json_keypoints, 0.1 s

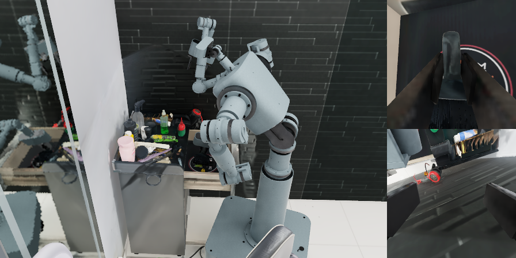R 385 -392 354, 32 -1 -95, 95 2 32, 88. L 264 -194 -71, 31 -38 -87, -94 -27 -21, 23. Camera -267 1395 1233, 29 -77 -56, -94 -35 0
{"right": {"points": [347.4, -390.7, 468.0, 334.4, -392.5, 337.1, 436.5, -390.8, 371.3]}, "left": {"points": [226.6, -147.9, 33.2, 243.4, -199.8, -75.9, 284.0, -187.9, -66.7]}}

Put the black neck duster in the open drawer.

{"right": {"points": [347.3, -390.8, 467.8, 334.5, -392.6, 337.0, 436.4, -390.9, 371.2]}, "left": {"points": [226.6, -147.6, 18.7, 244.8, -198.3, -90.1, 280.0, -187.9, -82.6]}}
